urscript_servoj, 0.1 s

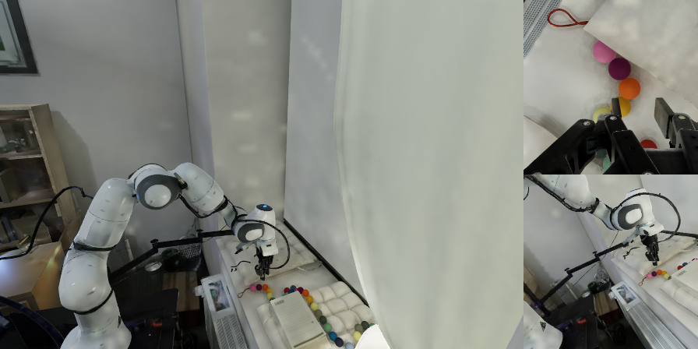R joints 19 30 -4 -112 1 142 56, 600 164 87, 1 0 -100, 67 74 1, 36. Camera 392 -695 896, 21 92 -34, 98 -22 0
servoj([0.3298, 0.5189, -0.0651, -1.9491, 0.0237, 2.4831, 0.9726])
rq_move(149)

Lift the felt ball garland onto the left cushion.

servoj([0.3268, 0.5423, -0.0664, -1.9351, 0.0260, 2.4759, 0.9673])
rq_move(147)
